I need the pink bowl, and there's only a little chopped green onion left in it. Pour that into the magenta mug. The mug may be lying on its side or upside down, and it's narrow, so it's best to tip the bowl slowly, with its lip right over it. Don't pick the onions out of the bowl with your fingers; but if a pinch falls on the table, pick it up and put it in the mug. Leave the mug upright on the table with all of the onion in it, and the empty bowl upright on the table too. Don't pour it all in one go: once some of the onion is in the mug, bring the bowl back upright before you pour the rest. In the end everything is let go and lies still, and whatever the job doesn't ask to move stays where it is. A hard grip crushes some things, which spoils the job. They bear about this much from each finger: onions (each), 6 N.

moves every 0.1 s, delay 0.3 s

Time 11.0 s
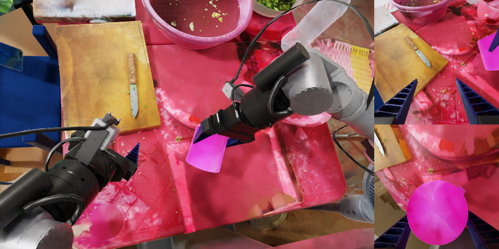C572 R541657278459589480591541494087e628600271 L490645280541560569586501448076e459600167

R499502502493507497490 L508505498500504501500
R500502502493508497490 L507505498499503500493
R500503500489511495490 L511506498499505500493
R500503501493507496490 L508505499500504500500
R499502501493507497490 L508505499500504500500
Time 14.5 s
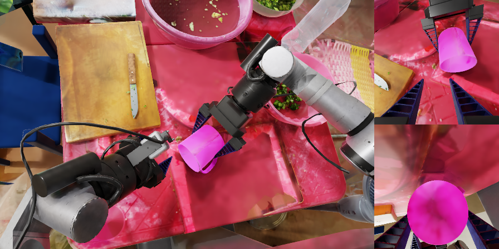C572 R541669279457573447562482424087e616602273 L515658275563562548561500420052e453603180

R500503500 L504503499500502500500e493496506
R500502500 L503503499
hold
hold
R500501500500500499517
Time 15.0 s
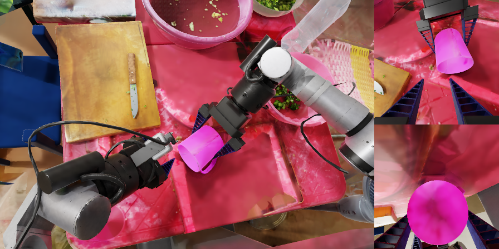C572 R541670279457573447562481424087e615603273 L517659274564562546558500418052e452603182

R500501500500500499517
R500500500500500500513
hold
hold
hold
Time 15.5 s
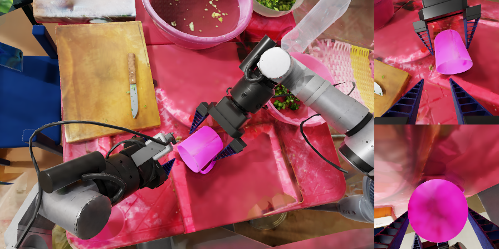C572 R541670279458574447562481424101e615603273 L517659274564562546558500418052e452603182

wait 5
R499492502
R498483503
R496465506502499501500
R495452508503498501500
R510452514508493501500
R526457518512490501500
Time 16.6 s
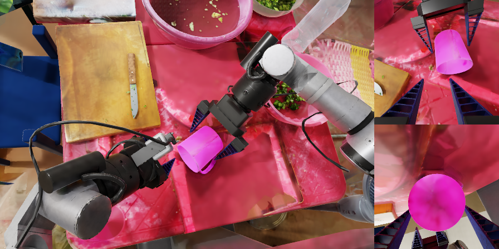C572 R540665279458574447562481424102e616601274 L517659274564562546558500418052e452603182

R536461521515489501500
R538464520516487502500e534464511
R540465520516487502500e534460510
R541467521516488500500
R523480511509493500500
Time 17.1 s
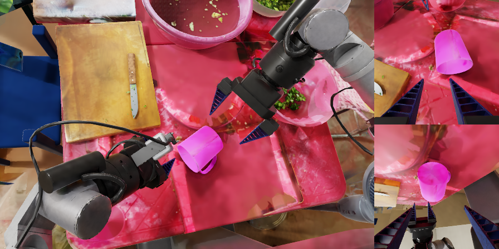C572 R552643287464582456573495431102e626591279 L517659275564562546558500418052e452603182

R504493503503498501500
R499499498
hold
hold
hold
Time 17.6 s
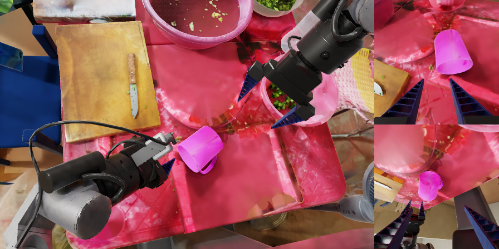C572 R564633293469589466581506441102e637579280 L517659275564562546558500418052e452603182

R501500501 L501501500
R503500501 L502501501
R506500503501499500493 L505503503
R509501504502498500493e509487501 L507506505
R512501504502498499486e511484500 L508508505499499500500
R515502505503498499490 L509508505
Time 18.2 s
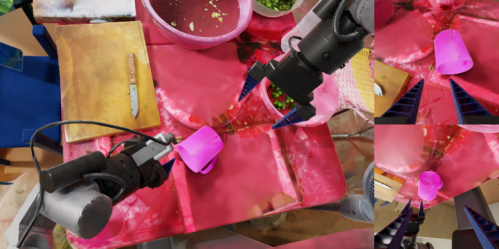C572 R565633293468589466581507442101e638579280 L518660275564562546558501418052e452604182

R511501504503499500495 L508507504
R511501504502499500487 L507507504
R512501505503498500487 L507507504499499500500
R514502505503498500493e510489497 L509507504
R510501503e508489498 L506505502e501502505
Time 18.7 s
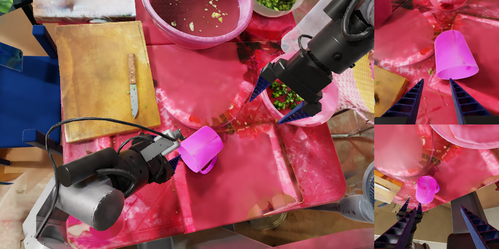C572 R570633295470590469583508444087e642575279 L521663277564562546558500419052e455607185

R510501503502499499487 L505505502e501502505
R510501504503498500487 L506506504
R512502505503498500493 L508506505500499500500
R510502504 L506505503
R509501503502499500488 L505504502
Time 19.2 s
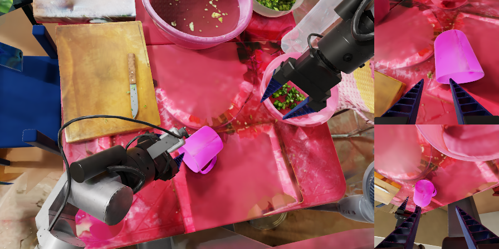C572 R577634297470591472585511448066e646571277 L524667280563562546559500419052e458610187

R509501504502499500488 L505504503
R508501504502499499493 L505504503
R507501503502500499500e505492498 L505504503499499499500
R507501503502499500500e506491498 L504503503
R507500502 L504503502
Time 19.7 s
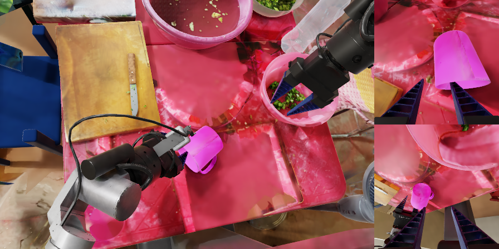C572 R582634299471592474586513451051e649570276 L527669281563562547560500420052e460613189

R503500501 L502502501
hold
L500500500500500500460
L500500500500500500460
L500500500500499500464
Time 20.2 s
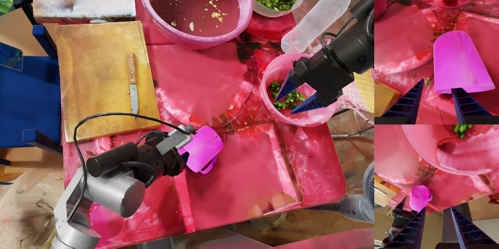C572 R584634300472593476586514452050e651567275 L529670282563562547560499420052e462614190

L500500500500499500483
hold
hold
hold
L501497500
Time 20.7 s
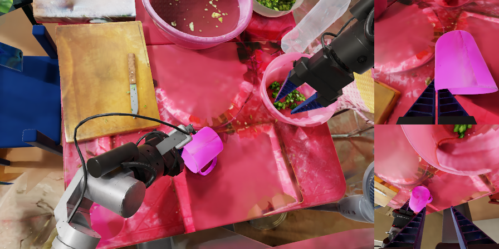C572 R584634300472593476586514452050e651567275 L529671282562563547561500420006e462614190

L500496500
L500495500
L499496500
L499496500
L498497499
L498497499
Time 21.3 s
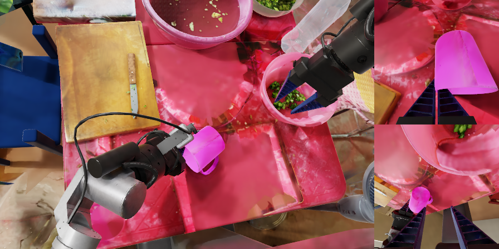C572 R584634300472593476586514452050e651567275 L529669283563562547561499421006e462614190

L498497499
L499496500
L498496500
L498496500
L498497500
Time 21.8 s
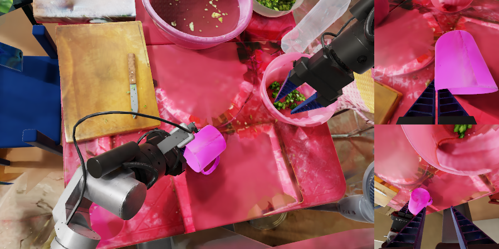C572 R584634300472593476586514452050e651567275 L529666282563562547561499421006e462614189

L499498500
hold
hold
hold
hold
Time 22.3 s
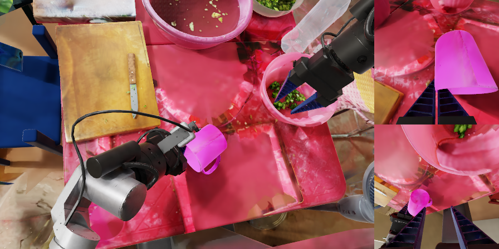C572 R584634300472593476586514452050e651567275 L529665282563562547561499421006e462614190

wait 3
R501500500 L501499501498498500496
R502500501 L502498502495496500496
R505501502501500500500 L506493504491492498496
R507501502502499500500 L507491506488489498496
R510501503 L508490508488488498496
R511502504502499500500 L508489508488488498496
R513502505503499500500 L508490507488489498496
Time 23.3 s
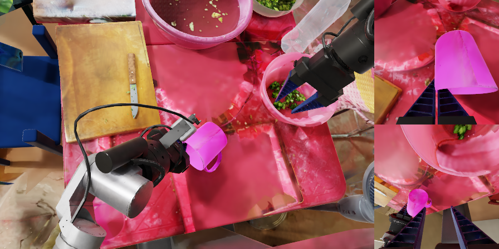C572 R585635300472593477587515452050e651567275 L530664283558568545568490428006e465616192

R514502505503499500500 L508491507489490498496
R511502504 L506493505492493499496
R511502504502499500500 L506494504493493499496
R513502505503499500500 L506494505491491498496
R513502505503499499500 L506494505492493498496
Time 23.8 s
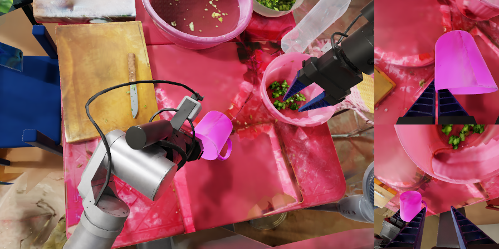C572 R591635302472594480588516455050e654566272 L533660286550576540581474448006e473621202

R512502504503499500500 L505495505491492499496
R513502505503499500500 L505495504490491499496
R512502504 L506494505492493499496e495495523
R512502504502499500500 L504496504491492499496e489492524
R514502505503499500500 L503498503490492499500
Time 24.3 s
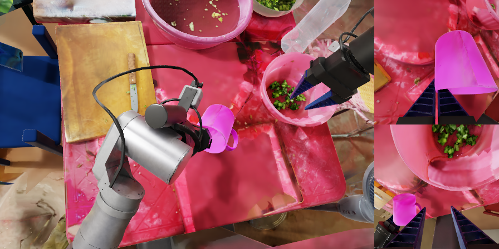C572 R597637304473595483589518459050e657565270 L535657288546582535588465466006e478622212

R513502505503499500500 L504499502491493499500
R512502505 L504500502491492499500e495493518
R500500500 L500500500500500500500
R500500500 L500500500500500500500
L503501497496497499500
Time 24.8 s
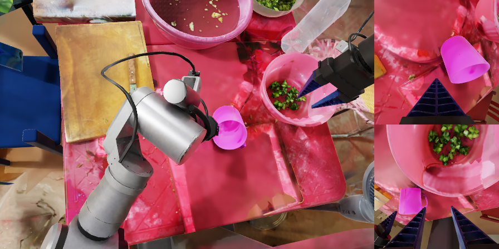C572 R603638306473595487590520462050e659563267 L537655289542586527591460487000e478620222

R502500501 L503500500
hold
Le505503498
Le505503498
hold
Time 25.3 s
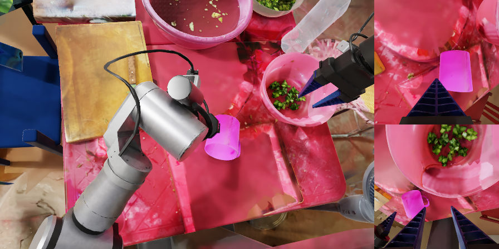C572 R603638306473595487590520462050e659563267 L537655290542587526591459490000e476619224

hold
hold
L500500497501499497514
L500499494501498494506
L500498488501496488505e485501471
L499498484501495484500e484501459
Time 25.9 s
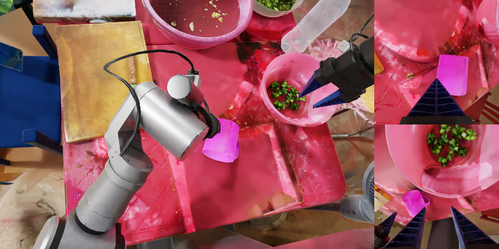C572 R603638306473595487590520461050e659563267 L537655290542587526591459490000e477619224

L498500481501494483510
L500499483501493482508
L500500484501493482511
L502500485501494483508
L505502486500494483512
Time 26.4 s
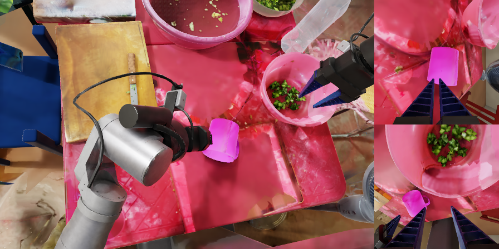C572 R603638306473595487590520461050e659563267 L538654282562572531577436496013e473621205

L507502488500493482509
L508503490500493483513
L508503492500494486510
L507503494500496489505
L503502497500498494500e498497494
